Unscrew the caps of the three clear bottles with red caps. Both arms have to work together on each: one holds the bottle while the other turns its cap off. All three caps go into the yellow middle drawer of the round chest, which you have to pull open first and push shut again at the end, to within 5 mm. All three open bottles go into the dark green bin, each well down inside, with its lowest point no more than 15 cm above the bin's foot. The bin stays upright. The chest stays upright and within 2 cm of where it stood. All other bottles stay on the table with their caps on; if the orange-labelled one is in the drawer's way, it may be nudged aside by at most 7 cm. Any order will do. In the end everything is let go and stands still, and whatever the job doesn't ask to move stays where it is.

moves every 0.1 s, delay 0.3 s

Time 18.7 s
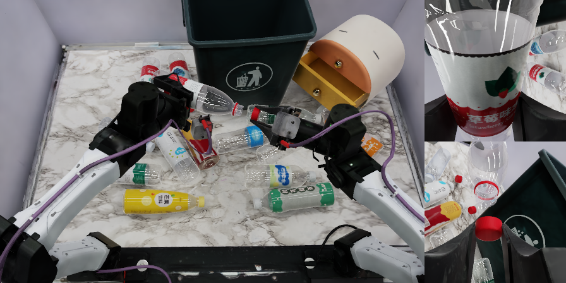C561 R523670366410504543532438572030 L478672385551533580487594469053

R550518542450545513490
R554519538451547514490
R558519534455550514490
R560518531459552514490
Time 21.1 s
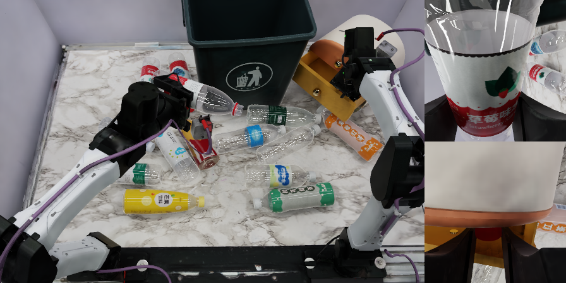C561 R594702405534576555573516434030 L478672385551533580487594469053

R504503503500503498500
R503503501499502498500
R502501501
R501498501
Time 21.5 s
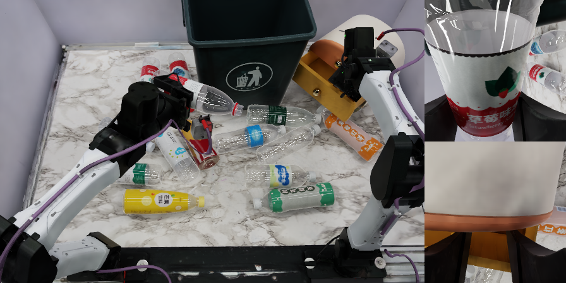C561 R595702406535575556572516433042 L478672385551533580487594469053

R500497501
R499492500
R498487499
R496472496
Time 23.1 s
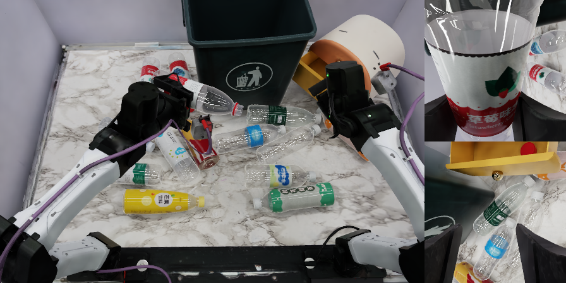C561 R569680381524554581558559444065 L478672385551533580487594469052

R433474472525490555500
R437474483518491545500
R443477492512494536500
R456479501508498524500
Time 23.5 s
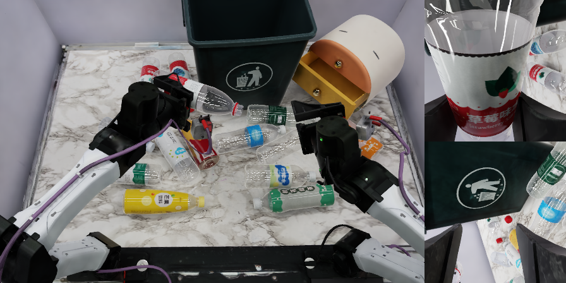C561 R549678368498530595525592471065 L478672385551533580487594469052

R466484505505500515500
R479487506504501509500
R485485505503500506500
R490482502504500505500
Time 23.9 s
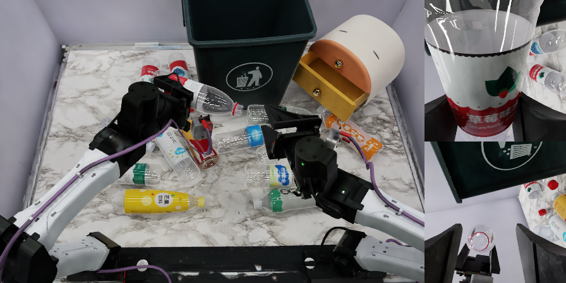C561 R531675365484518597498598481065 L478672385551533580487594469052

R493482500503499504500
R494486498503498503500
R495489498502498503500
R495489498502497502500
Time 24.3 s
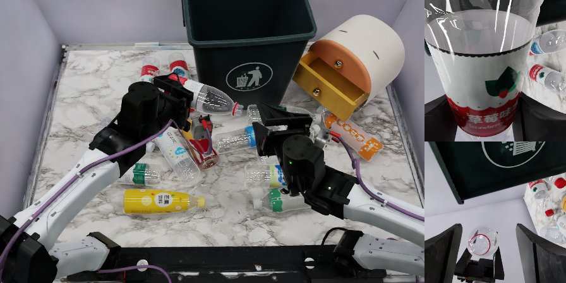C561 R528675367486516598494598483065 L478672385551533580487594469052

R495490498501497502500
R495491498501497501500
R495494497
R496498497
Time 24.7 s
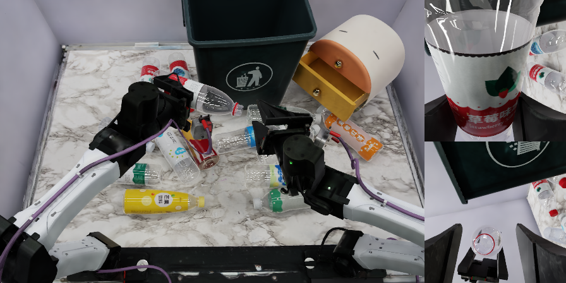C561 R528674367486515598493598484065 L478672385551533580487594469052

R497501498
R498501499
hold
hold
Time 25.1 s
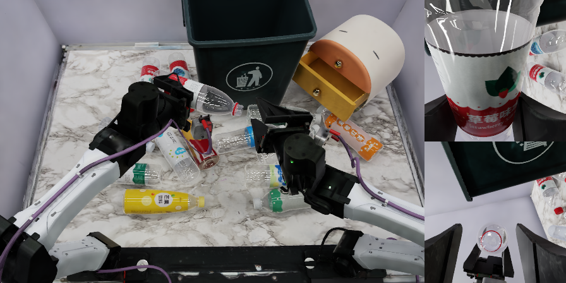C561 R527672367485514598491598485065 L478672385551533580487594469052

hold
hold
hold
R496500501500500501500
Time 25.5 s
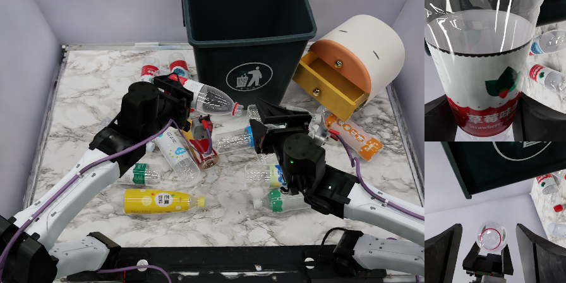C561 R526672367483514598492598484065 L478672385551533580487594469052

R491500502501499503500
R483499503502499504500
R476498505502498506500
R475496505502498506500
R478492506503499507500
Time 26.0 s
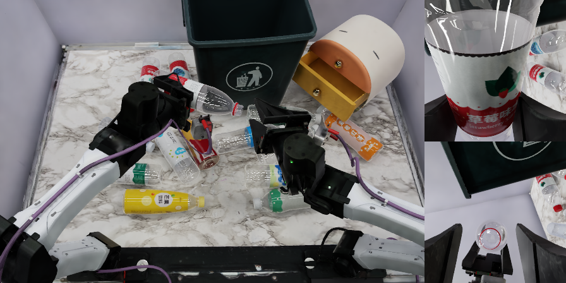C561 R525672367483514598492598485065 L478672385551533580487594469052

R484490505503500507485
R488491504502501507485
R494493503501501505460
R497494503501502505460
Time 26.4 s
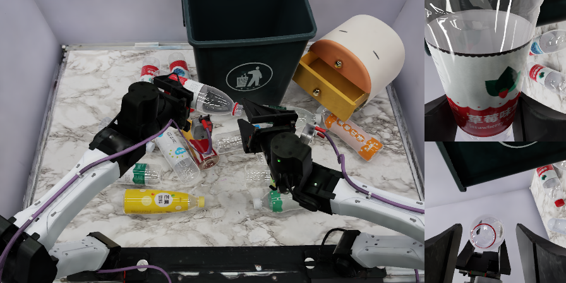C561 R518673368480513597492598485063 L478672385551533580487594469052

R499496502501502504467
R499498502501502504486
R500497502501502504486
R500497502501502504486
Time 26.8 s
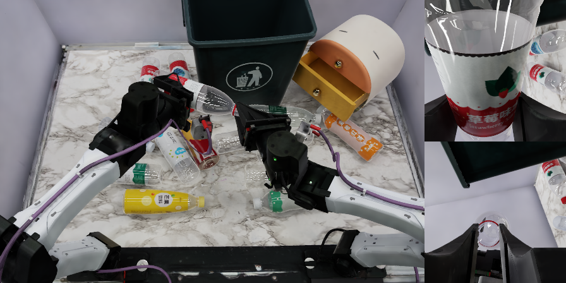C561 R516672368479512597490598486025 L478672385551533580486594469052

R500497502501502504490
R501497502501502503490
R501497501500501503490 L501500499499500499536
R502497501500501503490 L502500499499501499536
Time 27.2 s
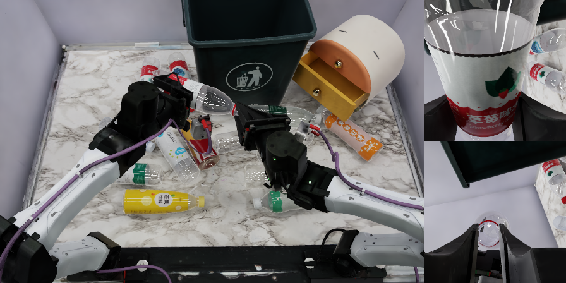C561 R516672369479512597490598486025 L478672385550533580486594470052

R502497501 L502500499499501499531
L502500499
R501502500 L502500499
R501502500 L502500499
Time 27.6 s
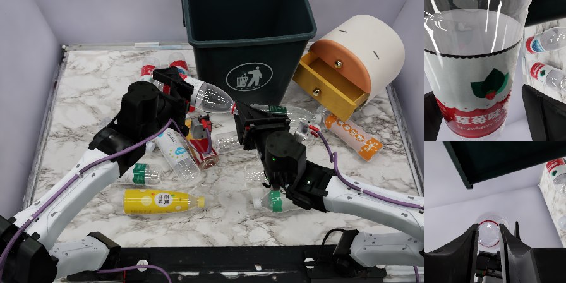C561 R516671369479510597486598487025 L478672385550533580486594470086

R501502500
R500502500
R500502500
R502505504 L499498495
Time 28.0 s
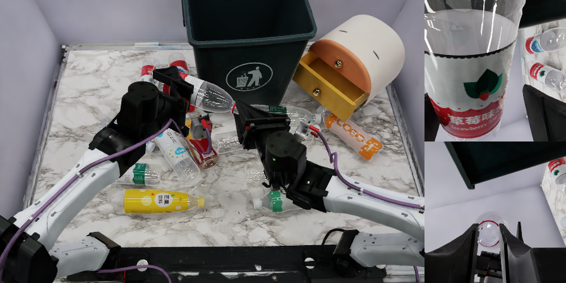C561 R516671369480510597485598487025 L478672385550533580486594469087

R504507509 L496496490
R508508520500499500490 L492491477
R511509531501499501490 L487485464
R510496534502498508490 L477483457497496497500
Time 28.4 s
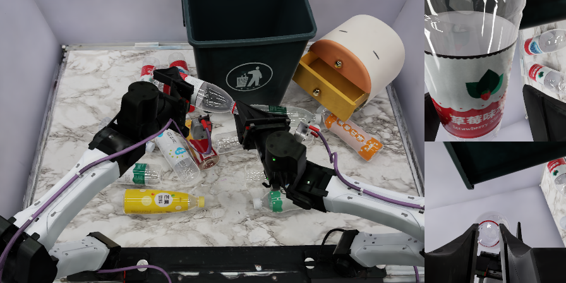C561 R516671369479510597485598487025 L478672385551534579486594469087

R503482529504494514490 L468487458493491495500
R495458523506490518490 L455496475483480488500
R491434522509488521490 L448500489476472482500
R498423533510494511490 L442502504470462474500
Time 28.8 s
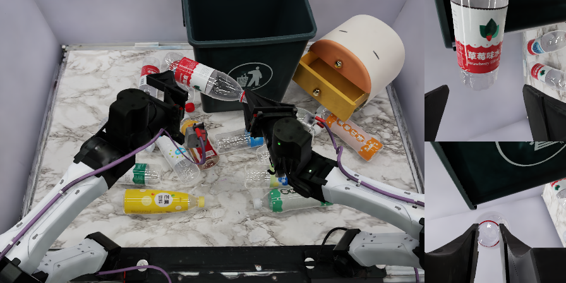C561 R522672379484510598483598487025 L476665375553531579489595470087

R507427543509501498490 L436507513467454469500
R516444553504510480490 L438516519465450466500
R521462559498516466490 L441523521465448464500
R524482560492519454490 L446529524466447463500
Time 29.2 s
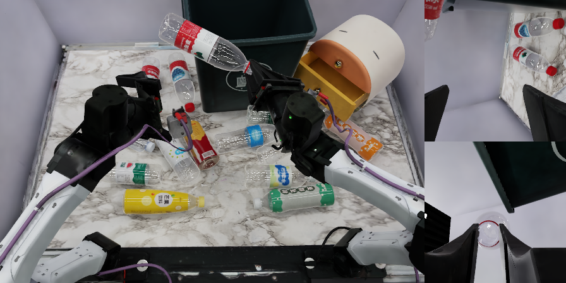C561 R523653389480498598467594495025 L463659372541537584516587454087

R528495560488521447490 L451532526467446463500
R529513556483518439490 L462541529468449466500
R527524552479515435490 L471548532468452469500
R524536546475509431490 L485559533469460475500
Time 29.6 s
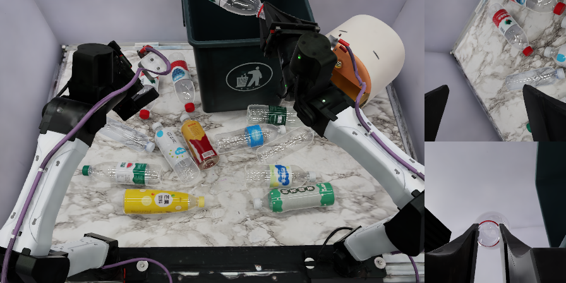C561 R530631407495495600488599504025 L446662382515555582566557450087

R521544542473504428490 L494563533470466479500
R517556538470494426490 L505568532472473484500
R515564535469487425490 L510568533474478488500
R509575529469475428490 L514567534479484491500
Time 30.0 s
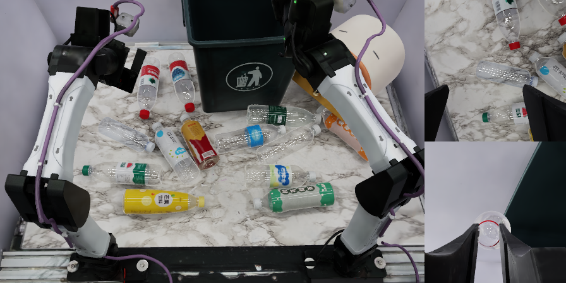C561 R538629423512505599539592490025 L439675396501576565594521474087

R502582524469466432490 L516567533482488493500
R493582516471458443490 L515560529486493496500
R486576511475454454490 L512551527490495497500
R482562502481455466490 L508539521494498499500
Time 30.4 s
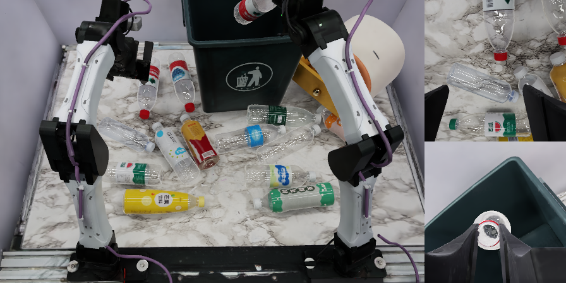C561 R544641436512521597586546479025 L443696411500589545600505491087

R480548497486457474490 L506530516496499500500
R482537497490466484490 L503520510
R485534502493474490490 L501513508
R490537507493484495490 L501509501
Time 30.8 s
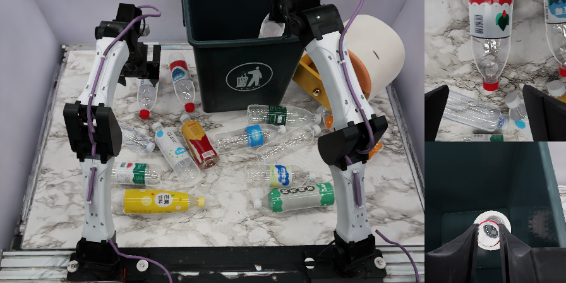C561 R543661440491543590600505508025 L446713421501593537600500497087

R495538510493491499490 L500506497
R498536511493496500490 L500504496
R499534511493498501490 L500504496
R497526509495498501490 L500504496
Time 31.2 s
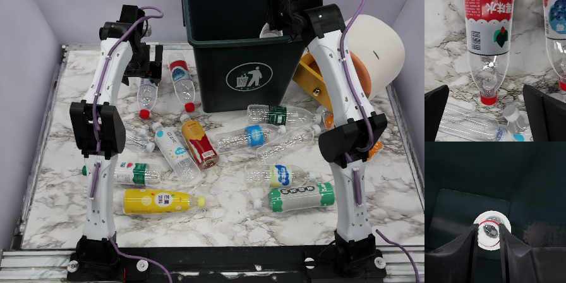C561 R540667440477550584596497529025 L446717424501593537600500498087

R496515505497498501490 L499505495
R496505502499498501522 L499504496
R496500501501498502522 L499504497
R496501502500498502519 L498504497
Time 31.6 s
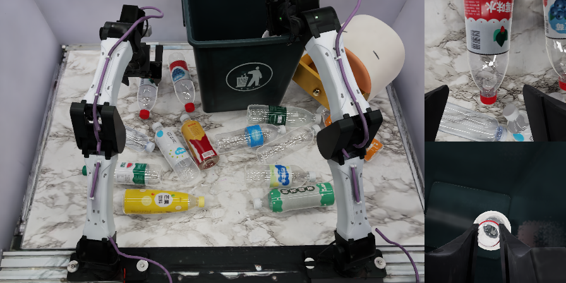C561 R541676442477555580596497529025 L446716424501593537600500498087

R496505502 L498504498
R497499501 L498503498
R498501501 L499502499
R499505501
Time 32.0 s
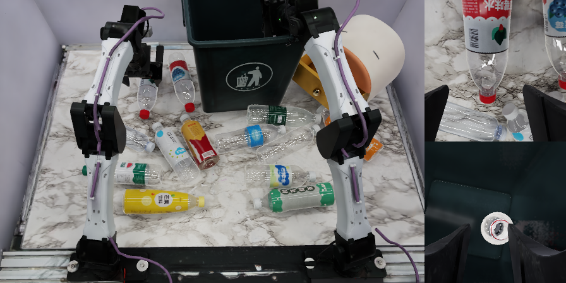C561 R541677443476555580595498530046 L447717424501593536600500498087

R500505501
R500505501
R500505501
R500503500
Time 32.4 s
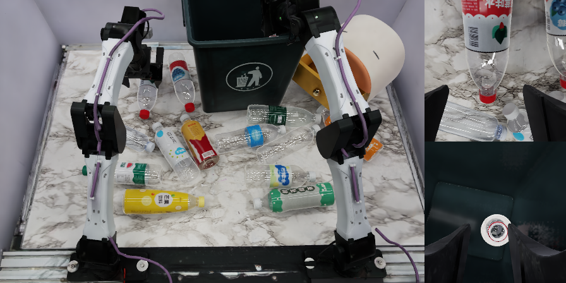C561 R540675443474554580595499531046 L447718423501594535600500498087

hold
hold
hold
R500496501502500500500 L500504502
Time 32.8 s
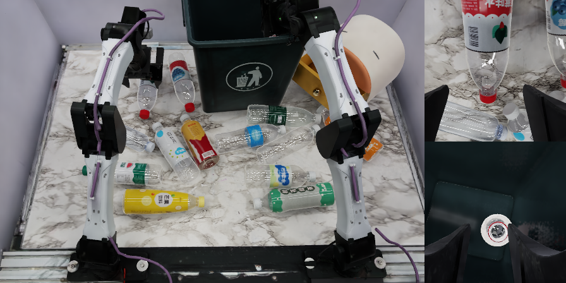C561 R540676443474555580595499531046 L447718423501594535600500497087

R499491503504500500500 L500509503500501500500
R498474506510500502500 L500523507499502500500
R498454509516500505500 L501533513499503500500
R495432504521499512500 L501539518
R494414496523497519500 L502543519
R495403478521494528500 L502534520
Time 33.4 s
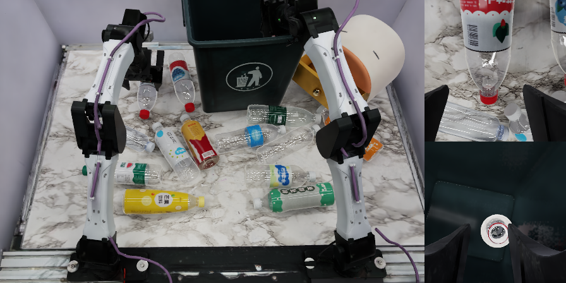C561 R540677444474554580595499531046 L447721423501595533600501496087

R496389464520492536500 L502524520505500499500
R499395446514489542500 L502516518505500499500
R498404435509486545500 L502511516505500499500
R497428425502483545525 L502507513504500499500
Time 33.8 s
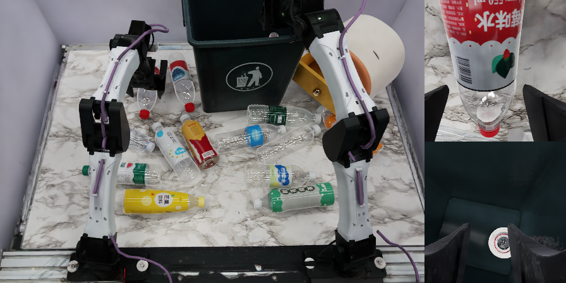C561 R539668444467542584594510532046 L447734425500596529600501494087

R496446420497480545525 L501504511504500499500
R495465416492479543519 L501499510504500499500
R495475413489478542500 L500497509504499499500
R495486411485478540500 L500497508504499499491
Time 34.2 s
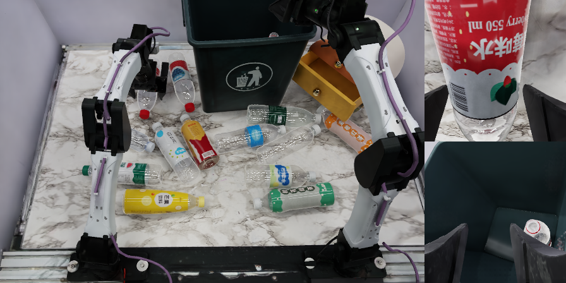C561 R542649427448523582581545539060 L447739427501595530600501494087

R494499410481478538500 L500497507503500499491
R493514412476478535500 L501497506503500499460
R493522415473478533500 L501498504502500499460
R491525420472479530500 L501498503501500499468
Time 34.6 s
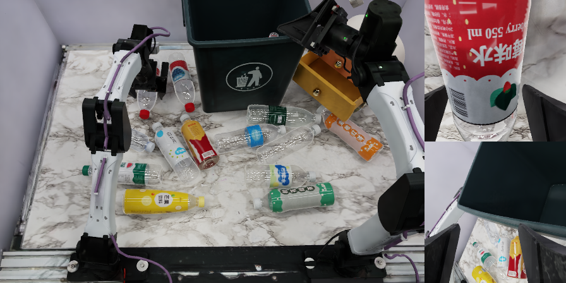C561 R543648403430509571550577539070 L447739428501595531600501494083

R490526423472480528500 L501498501501500499485
R484525433473482524500 L501494499500500499485
R480524443475483520500 L501489498500500500485
R471515463481486515500 L500476494
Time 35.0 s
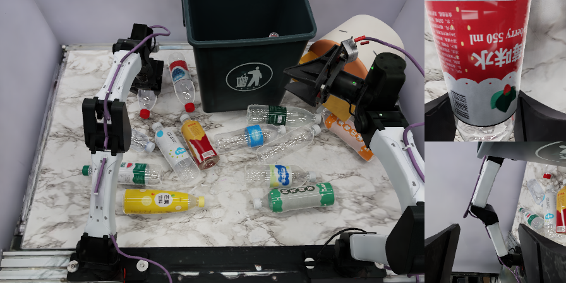C561 R542661379418505557516597515070 L447739430501594533600501494054

R464509477486488511500 L500462492
R464500491493492507500 L504442485502496500490
R468498503497497505500 L508427479503492500490
R477497510499502502500 L518421468506484499490
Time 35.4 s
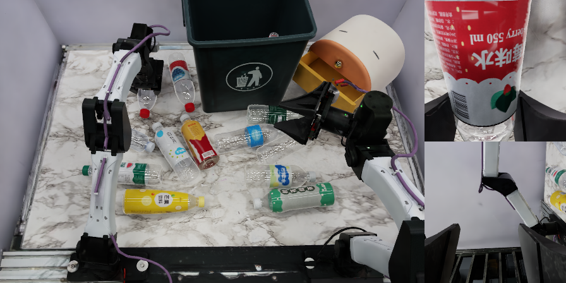C561 R536672364410502543497599488070 L447737430501594533600501494054

R483495512501504501500 L528410463511478499490
R491491510503504501500 L535409460519473497490
R495489509504504501500 L538413464525469495490
R497488507505503501500 L537428468530466490490
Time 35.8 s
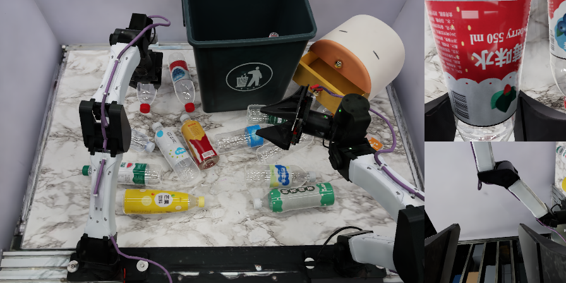C561 R526674362407502536494598480070 L450724425499594534600501500054

R497488505505502501500 L535437475535464486490
R497489504505501501500 L535446476538464480490
R497489503505501501500 L537446477542465475490
R497490503504501500500 L538442477545466466490
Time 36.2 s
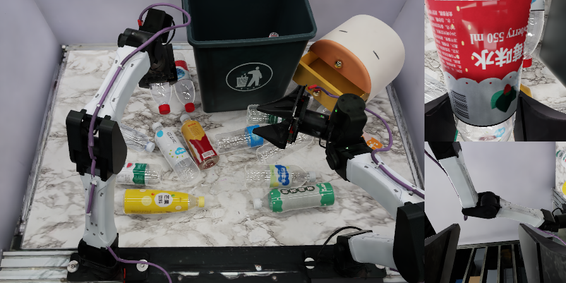C561 R525674363407502538493598479070 L464702410494587550598495521054

R498494501 L538439477548467459490
R499497501 L535439476546469450490
L532439475544472444490
R501502499 L526442477538477443490
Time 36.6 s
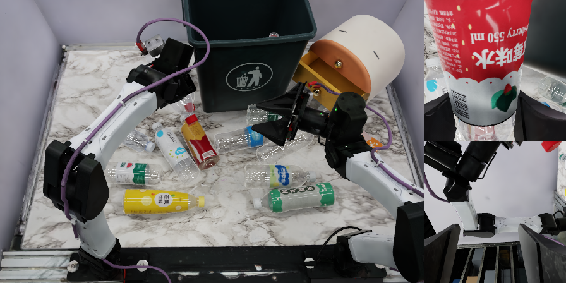C561 R524672364408500539492598483070 L477693397493569572587468539054

R501502499 L520445478533481443490
R501502499 L513451482526485449490
R500501499 L508457484521488455490
R500501499 L502464489516491465490
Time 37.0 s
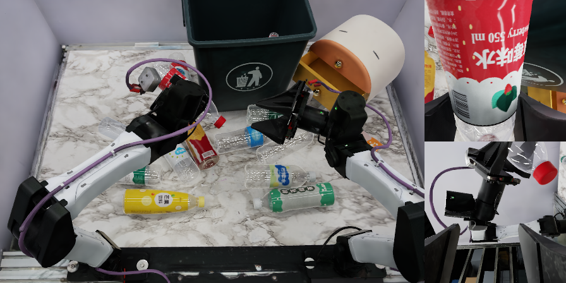C561 R524671365408499539492598484070 L489683385502542591555424534053

L499471492512493473490
L495478496508494482490
L495484498506495488490
L494488499504496492490
